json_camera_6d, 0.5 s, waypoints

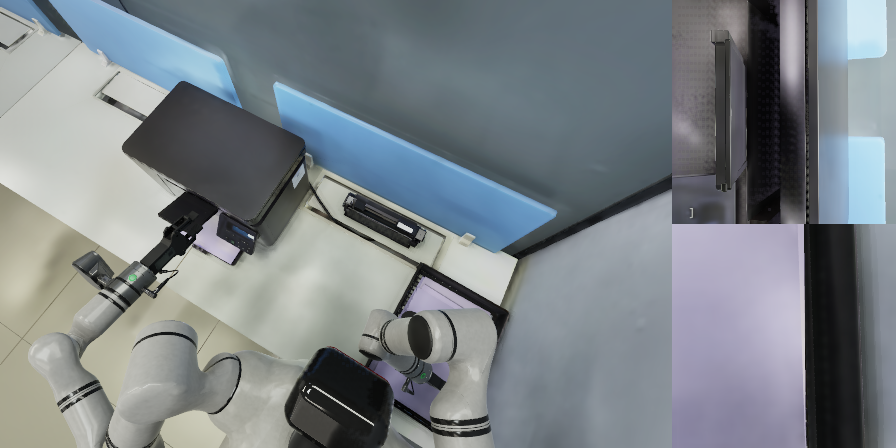R 271 410 821, 59 58 56, 62 11 -78, 25. L -321 0 751, 46 -68 57, 15 -57 -80, 40. Camera 1003, 0 -34 -94
{"right": {"position": [0.271, 0.410, 0.821], "rotation": [0.514, -0.805, 0.297, 0.621, 0.110, -0.776], "gripper": 0.025}, "left": {"position": [-0.321, 0.000, 0.751], "rotation": [-0.877, -0.453, 0.161, 0.149, -0.575, -0.804], "gripper": 0.040}}

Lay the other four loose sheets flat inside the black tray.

{"right": {"position": [0.288, 0.323, 0.739], "rotation": [0.522, -0.804, 0.285, 0.717, 0.234, -0.656], "gripper": 0.025}, "left": {"position": [-0.321, 0.000, 0.751], "rotation": [-0.877, -0.452, 0.161, 0.149, -0.575, -0.804], "gripper": 0.040}}
